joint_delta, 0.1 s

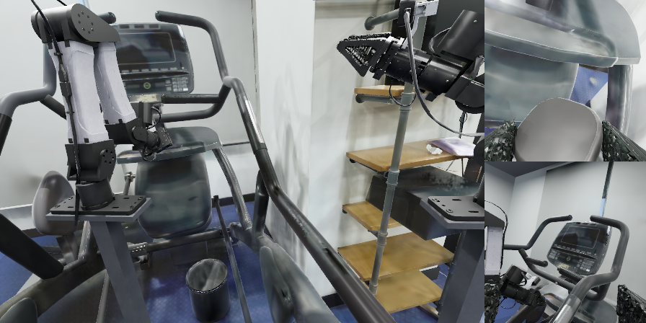R joints 49 43 8 61 -18 -2, 145 -159 391, 35 84 42, 88 -45 17, 80. L joints -3 98 13 61 -14 -25, 359 418 126, 90 18 -39, 32 -89 31, 59. Camera -415 -5 345, 93 15 -35, 13 -99 -7

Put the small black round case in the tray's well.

R501500501491500499501 L603666576632508688459
